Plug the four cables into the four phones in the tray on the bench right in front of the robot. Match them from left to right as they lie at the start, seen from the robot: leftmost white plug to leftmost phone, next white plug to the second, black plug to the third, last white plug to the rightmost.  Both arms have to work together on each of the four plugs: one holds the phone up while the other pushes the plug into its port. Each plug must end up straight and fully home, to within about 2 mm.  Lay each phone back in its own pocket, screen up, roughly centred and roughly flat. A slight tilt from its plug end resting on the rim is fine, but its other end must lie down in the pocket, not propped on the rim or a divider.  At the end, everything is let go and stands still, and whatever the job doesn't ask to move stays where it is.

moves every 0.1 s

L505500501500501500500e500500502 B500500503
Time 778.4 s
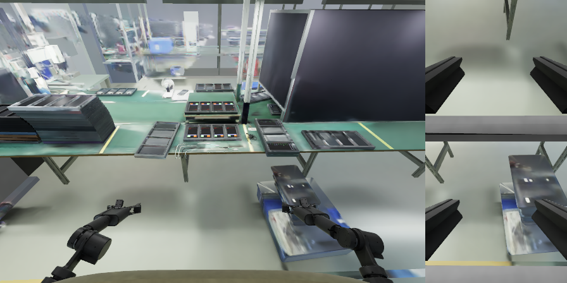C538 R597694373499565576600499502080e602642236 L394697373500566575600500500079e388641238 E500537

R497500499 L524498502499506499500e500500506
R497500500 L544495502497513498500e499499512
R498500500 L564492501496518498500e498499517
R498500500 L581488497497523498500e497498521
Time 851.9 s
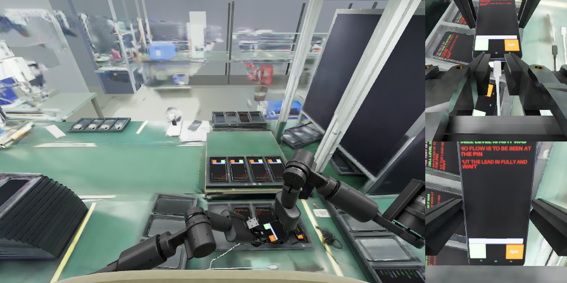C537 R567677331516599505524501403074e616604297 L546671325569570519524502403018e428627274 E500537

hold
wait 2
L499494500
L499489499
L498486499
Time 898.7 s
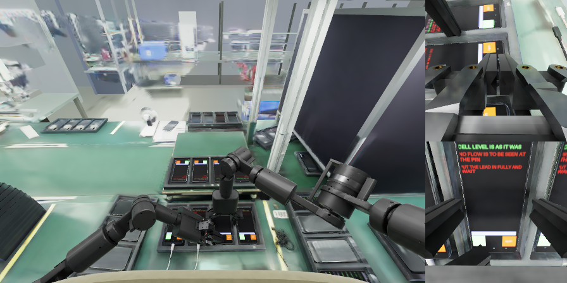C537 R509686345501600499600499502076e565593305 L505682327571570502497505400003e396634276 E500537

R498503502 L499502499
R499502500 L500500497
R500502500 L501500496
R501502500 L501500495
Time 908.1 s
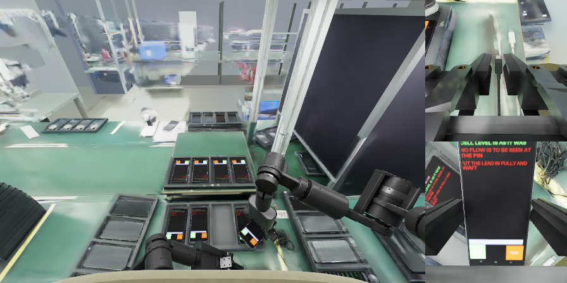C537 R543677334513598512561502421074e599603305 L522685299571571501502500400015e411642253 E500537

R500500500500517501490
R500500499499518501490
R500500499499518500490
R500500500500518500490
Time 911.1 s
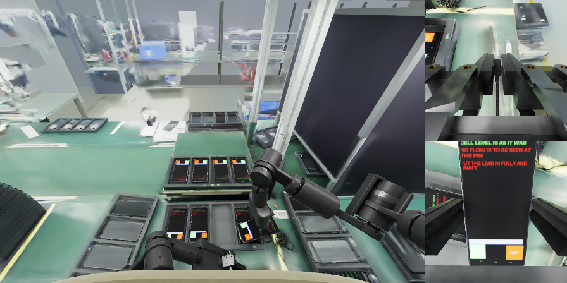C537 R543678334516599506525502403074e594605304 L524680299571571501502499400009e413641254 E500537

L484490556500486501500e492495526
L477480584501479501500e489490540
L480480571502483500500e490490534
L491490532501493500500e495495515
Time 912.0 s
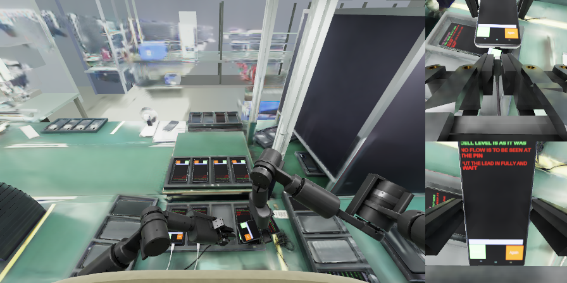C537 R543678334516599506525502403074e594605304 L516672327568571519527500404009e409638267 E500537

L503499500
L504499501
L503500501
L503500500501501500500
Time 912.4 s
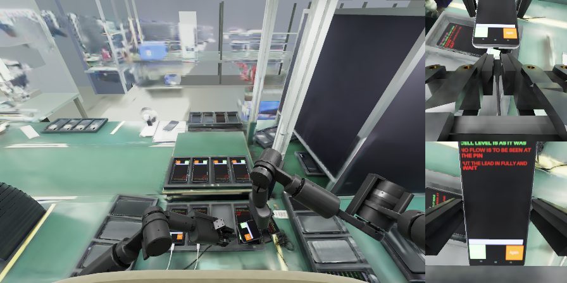C537 R543678334516599506525502403074e594605304 L517673327568571518526500403009e410638267 E500537

L503500500502502500500
L503500500
hold
Le496499503
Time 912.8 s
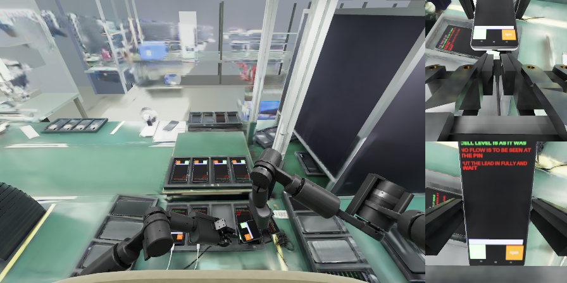C537 R543678334516599506525502403074e594605304 L518672327568571519525502403009e410637268 E500537

Le496499504
hold
hold
hold
L501500502
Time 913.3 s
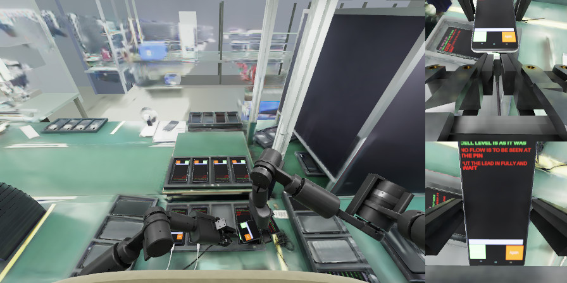C537 R543678334516599506525502403074e594605304 L518672327568571519525502403009e410637269 E500537

L502499503
L502499503
L502499502
L503500502
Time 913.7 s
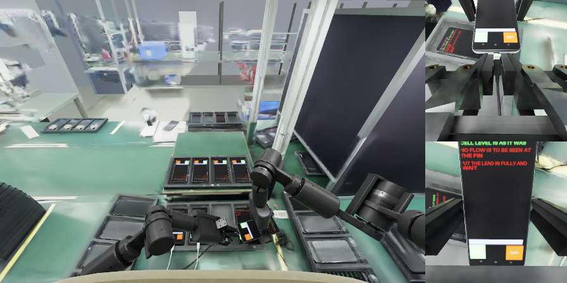C537 R543678334516599506525502403074e594605304 L519672328568571519524502403009e410637270 E500537

L504500501
L504500501
L504500501
L503500500
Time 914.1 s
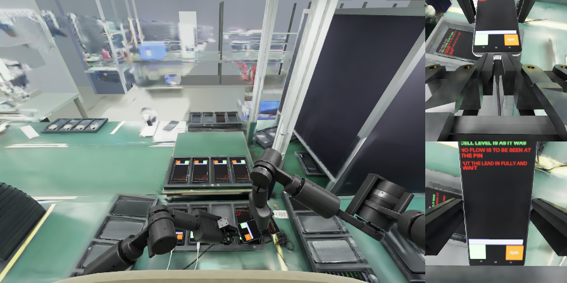C537 R544678334516599506526502403074e594605304 L520673328568571518524502403009e411636270 E500537

hold
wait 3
L502500501
L503500501
L504499501
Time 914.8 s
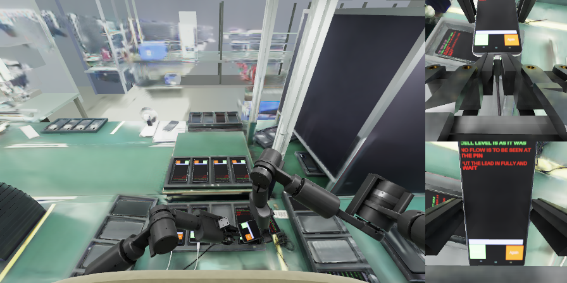C537 R544678334517598506525502403074e594605304 L521673328568571518524502403009e412636270 E500537

L503500501
L504500501
L504500501
L504499501
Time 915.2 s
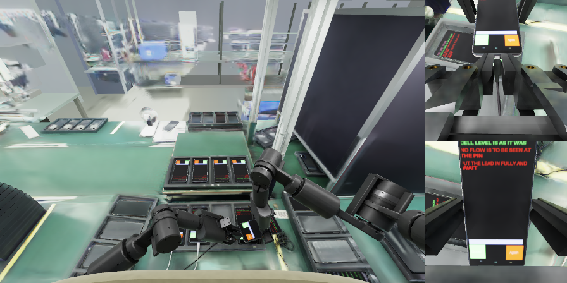C537 R545678334517598506524502403074e594605304 L522673329568571518524502403009e413636271 E500537

L504499501
L503499501
Le496499504
Le496499503
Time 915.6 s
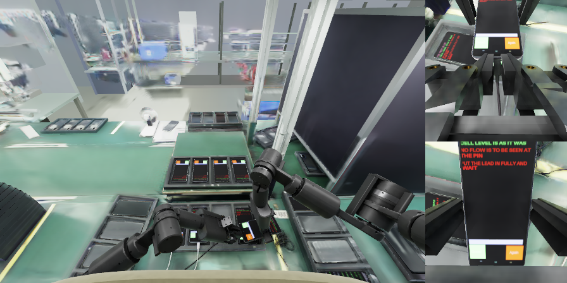C537 R545678334517598506524502403074e594605304 L523673329568571518525502403009e413635272 E500537

hold
hold
hold
L497500499
L494500498
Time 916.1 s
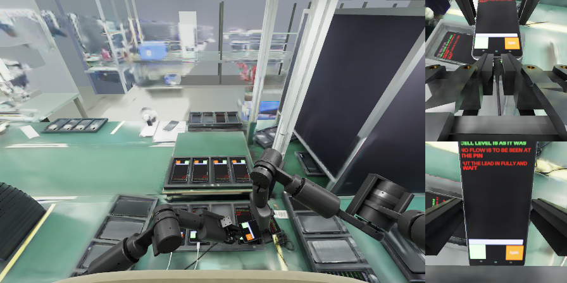C537 R545678334516598506524502403074e594605304 L523673329568571519524502403009e412635272 E500537

L495500499
L498500500500500500512
L500500499500500500512
L500500499500500500509
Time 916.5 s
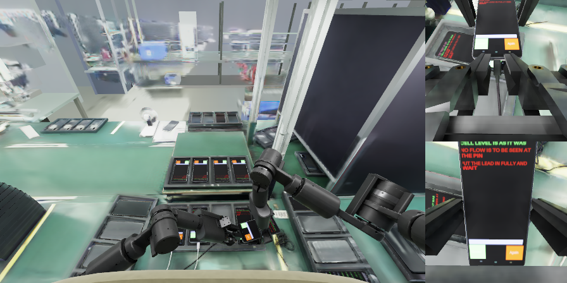C537 R544678334516599506525502403074e594605304 L522673329568571519524502403017e412636271 E500537

hold
hold
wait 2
L499495500
L498489500
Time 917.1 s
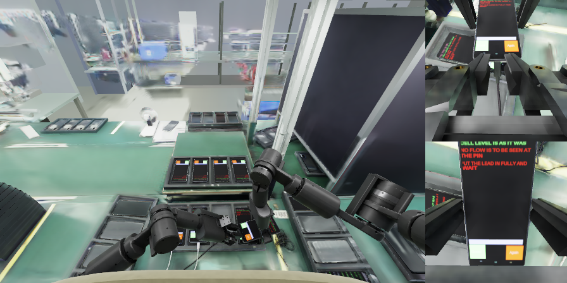C537 R544678334516599506525502403074e594605304 L522671329568571519525502403018e412635272 E500537

L498486499
L498486499
L498488499
L499494500
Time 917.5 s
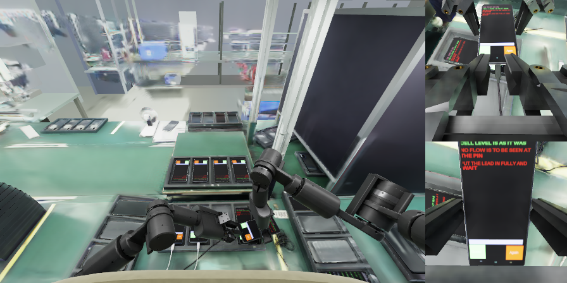C537 R544678334516599506525502403074e594605304 L521666329568571519525502403018e412635273 E500537

hold
hold
hold
L494503500499501500500e495500501
L480511500498503501500e484501502
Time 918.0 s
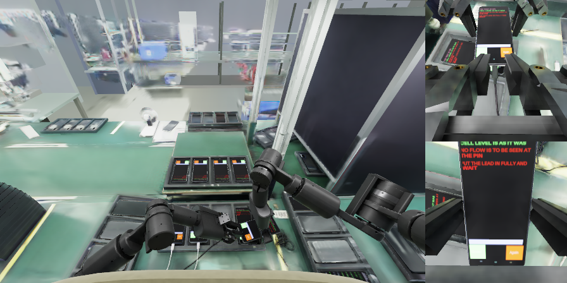C537 R544678334516599506525502403074e594605304 L520666328569571517523501403018e410635274 E500537

L461519500497505502500e470502503
L446521502497507503500e458501503
L437516502497508502500e451498504
L435506503498508500500e447495503
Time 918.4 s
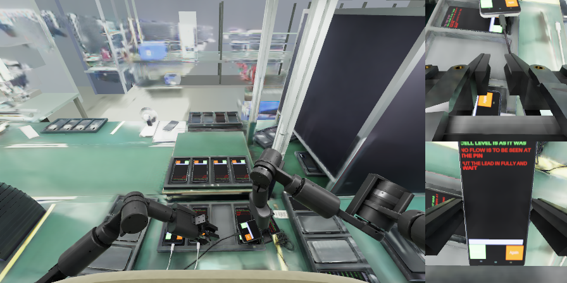C537 R544678334516599506525502403074e594605304 L497673328568573507512498401018e393634275 E500537

L438498504499507498500e449492502
L446491504501506497500e455490500
L458489503502505498500e465490500
L475491502501503499500e479493501
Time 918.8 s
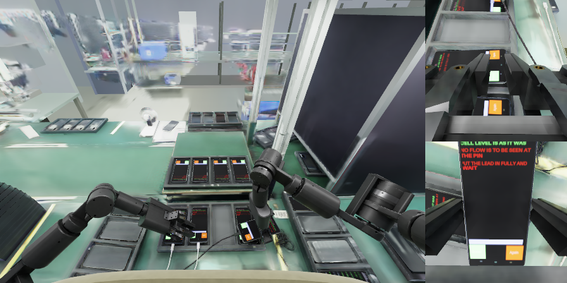C537 R544678334516599506525502403074e594605304 L477670330570571502503499400018e377631275 E500537

L490496501e492497501
hold
hold
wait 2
R499500500500499500490e498500500
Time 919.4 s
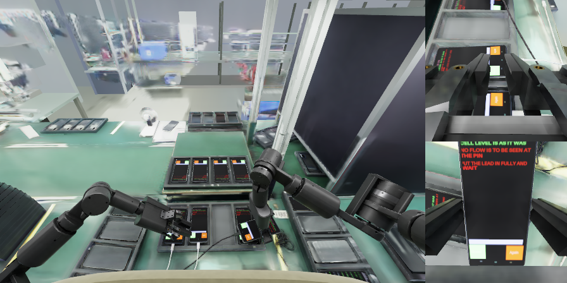C537 R544678334516599506525502403074e594605304 L475670330570571501503499400018e375630275 E500537

R496501501499496500490e497499500
R491501502499492501490e495498501
R488502504499488501490e493498501
R485502505498485501490e491497502
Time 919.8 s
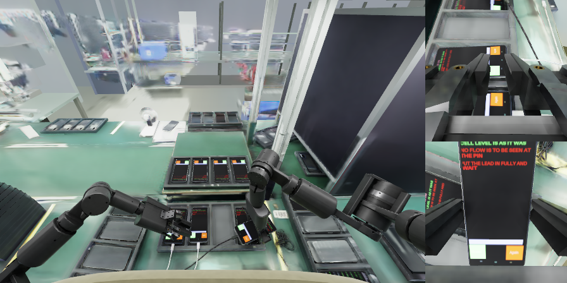C537 R540679335514599506539500408074e592605304 L475670330570571501503499400018e375630275 E500537

R482502505498482501490e489496502
R479503506498480502490e488496502
R478503507498478502490e487496502
R476502507499477502490e486495502
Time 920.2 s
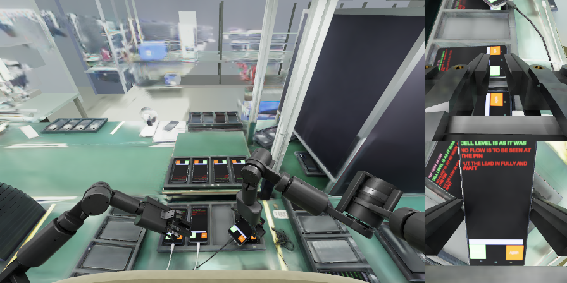C537 R532680338510599506565499424074e587603305 L475670330570571501503499400018e375630275 E500537

R475502507499476502490e486494501
R475503507499475502490e485494501
R476502507500475501490e485494501
R477502507500476501490e485494501
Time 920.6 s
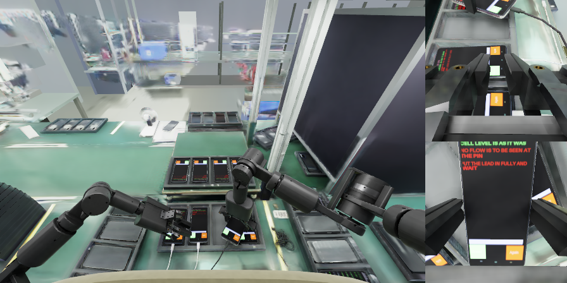C537 R521681341505600508589499454074e581601305 L475670330570571501503499400018e375630275 E500537

R477502507500477501490e486494500
R478501506500478501490e486494500
R480501505501479501490e488495500
R483501505501481501490e490496500
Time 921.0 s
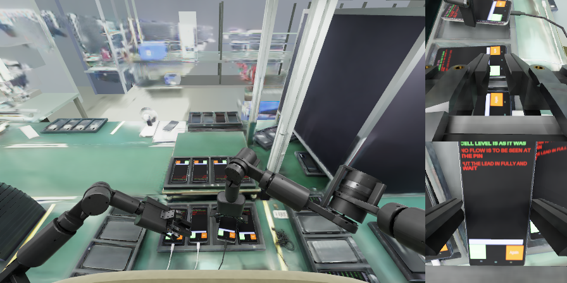C537 R513682343501600509599501485074e575599305 L475670330570571501503499400018e375630275 E500537

R486501504501484500490e491496500
R488500503501488500490e492496500
R491500502501491500490e495497500
R495500502500494500490e497499500
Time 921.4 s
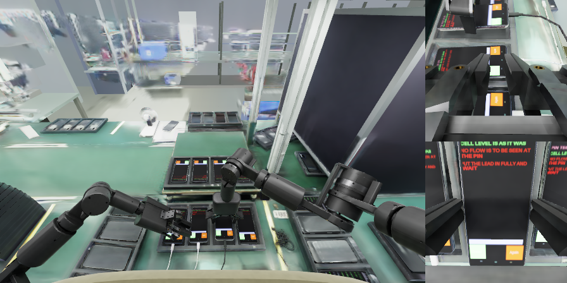C537 R509682345499599510600501502074e573597305 L475670330570571501503499400018e375630275 E500537

Re499500500
hold
hold
hold
hold
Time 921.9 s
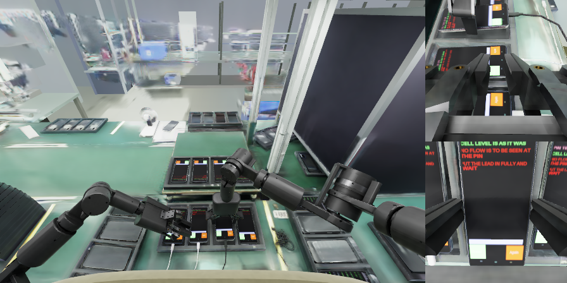C537 R509683344499600510600500503074e572597305 L475670330570571501503499400018e375630275 E500537

R501502500 L500500500500500500489
R501504500 L500500500500500500489
R501504500 L500500500500500500492
R501504500 L500500500500500500505
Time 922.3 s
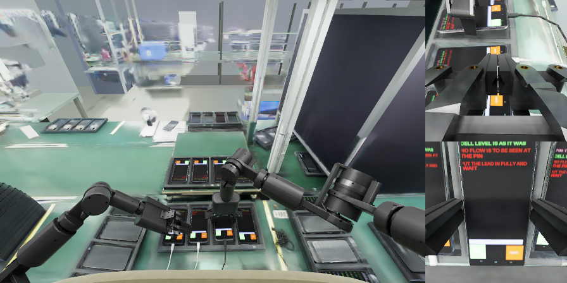C537 R508683345499599510600501504074e572597305 L475670330570571501503499400002e375630275 E500537

R501504500 L500500500500500500505
R500503500 L500500500500500500505
R500503500501500500490 L500500500500500500505
R500504500 L500500500500500500505
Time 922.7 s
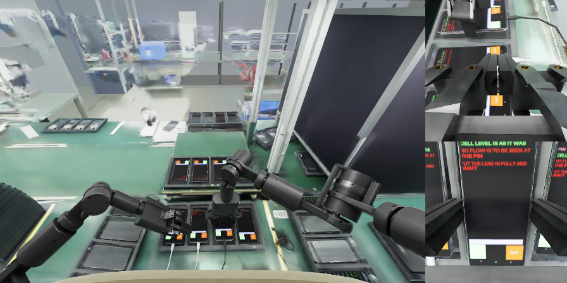C537 R508684345499599511600501503074e572598305 L475670330570571501503499400002e375630275 E500537

R500504500 L500500500500500500505
R499502499 L500500500500500500505
R498500499 L500500500500500500505
R499501499 L500500500500500500505
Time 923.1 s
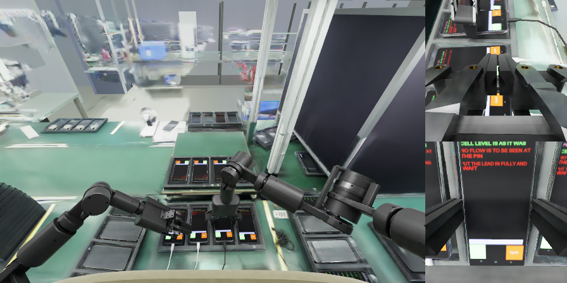C537 R508685345498599511600501503074e572599304 L475670330571571501503499400002e375630275 E500537

L500500500500500500505
R500502500500500500514 L500500500500500500505
R500503500500500501505 L500500500500500500505
R500503500500500500505 Le495497502
R500503500 Le495497502
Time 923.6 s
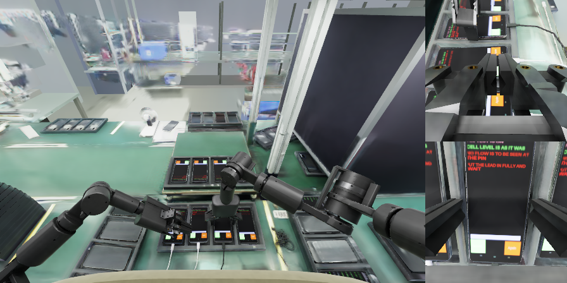C537 R508686345498599511600501503075e572599304 L475669330571571502503500400003e374630276 E500537

R499502500
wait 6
R501496500
R501492500
R505491498496501500500
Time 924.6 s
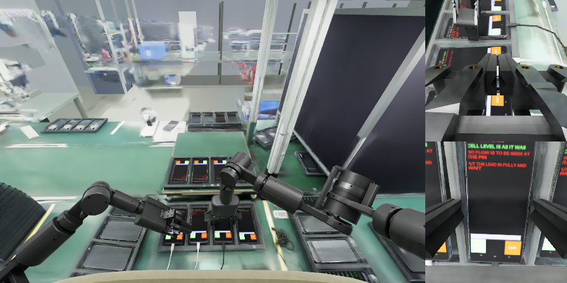C537 R508686345498599511600501504077e572599304 L475669330571571502503500400003e374630276 E500537

R509491496492502499500
R511491495491502499500
R508494496494502499500
R503497499
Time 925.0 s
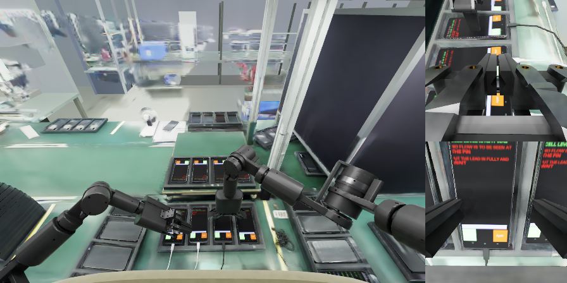C537 R512683343500600501600500501077e572596306 L475669330571571502503500400003e374630276 E500537

hold
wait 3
B500495500
B500490500
B500485500
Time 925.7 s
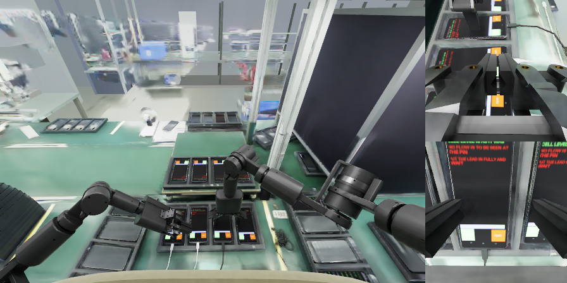C537 R516682344500600501600500501077e575595307 L478669331571571502503500400003e377629276 E500537

B501482500
B501481500
B501481500
B501482500
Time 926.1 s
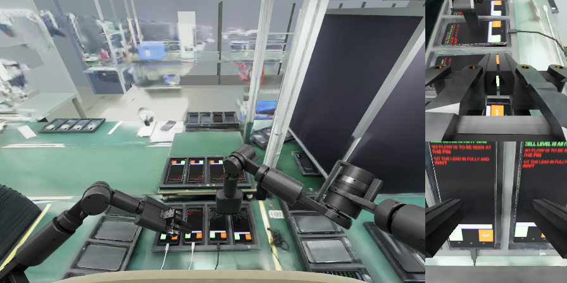C538 R513679341500600501600500502077e572591304 L476665328571571502504500400003e375626272 E500537

B501482500
B501482500
B501482500
B501481500
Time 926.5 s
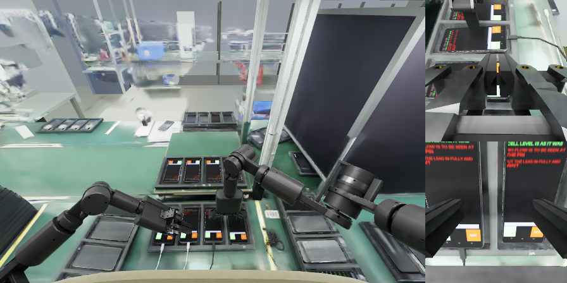C538 R517684342500600501600500503077e577597306 L480671329571571503504500400003e380631273 E500537

B502481500
B502481500
B502481500
B502482500
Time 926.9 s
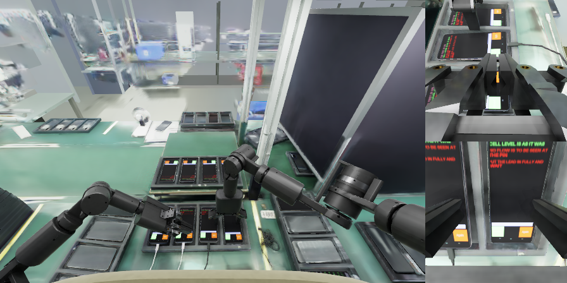C537 R520679344500600501600500502077e579592307 L483666331571571502503500400003e382626276 E500537

B501482500
B501482500
B501482500
B502481500
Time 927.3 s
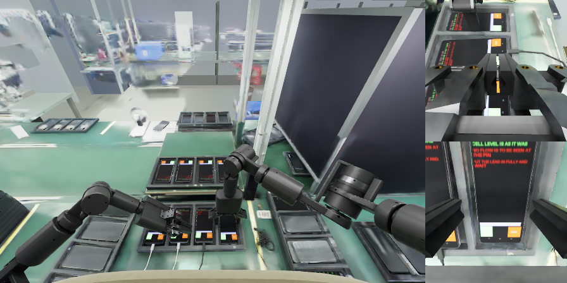C537 R521685340500600501600500501077e580597303 L483671327571571502503500400003e382632273 E500537

B502481500
B502486500
B501491500
hold
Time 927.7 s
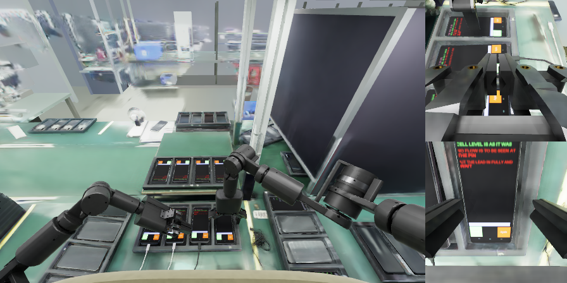C538 R514683342500600501600500501077e573595305 L477669329571571502503500400003e376630275 E500537

hold
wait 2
L518509498500501500500e514505500
L559525490502503500500e545514499
L591528482505505499500e568516497
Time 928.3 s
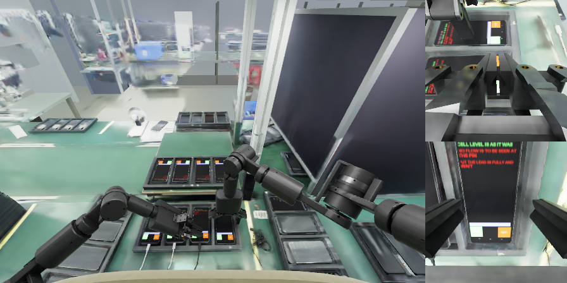C538 R514683342500600501600500501077e573595305 L487674329570571502501501400003e383632275 E500537

L579517482505506499500e559511496
L537504492503503500500e528503499
L508500498
hold
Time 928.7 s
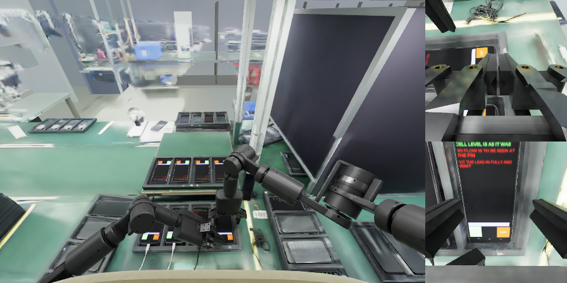C538 R514683342500600501600500501077e573595305 L508679323571570501496505400003e399635274 E500537

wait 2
R500501500 L500501501
R499502501 L499502502
R498503502 L500501503
R498502502 L500502504
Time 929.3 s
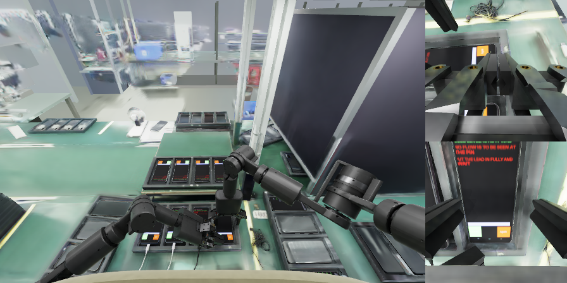C538 R514684342501600499600499501077e572595305 L508680323571571501495505400003e398635274 E500537

R498502501 L500502504
R498502501 L500502503
R498502501 L499502503
R499503502 L499503503
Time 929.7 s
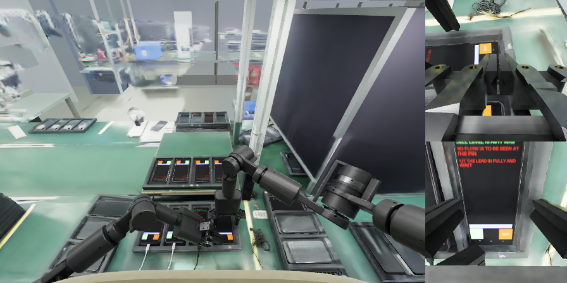C538 R513684342501600499600499501077e571595304 L507680325571571501496505400003e398634275 E500537

R498503502 L500503503
R498502502 L500502503
L500501502
hold
